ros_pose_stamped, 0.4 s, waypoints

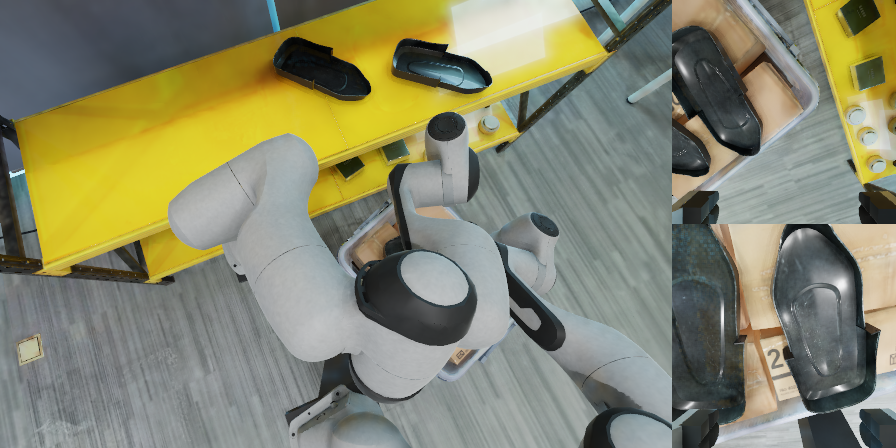R 452 -33 -38, -35 -14 -93, 9 -99 11, 78. L 475 221 82, 31 -10 -95, 38 92 2, 78. Camera 70 33 906, 9 21 -97, 92 -38 0
right_pose: {position: {x: 0.4523, y: -0.0331, z: -0.0379}, orientation: {x: 0.981, y: 0.034, z: -0.183, w: 0.064}}
right_gripper: {position: 0.0780}
left_pose: {position: {x: 0.4749, y: 0.2214, z: 0.0817}, orientation: {x: 0.193, y: 0.967, z: -0.021, w: 0.163}}
left_gripper: {position: 0.0780}

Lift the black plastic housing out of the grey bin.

right_pose: {position: {x: 0.4536, y: 0.0050, z: -0.0715}, orientation: {x: 0.983, y: -0.016, z: -0.182, w: 0.013}}
left_pose: {position: {x: 0.4746, y: 0.2214, z: 0.0817}, orientation: {x: 0.193, y: 0.967, z: -0.021, w: 0.163}}
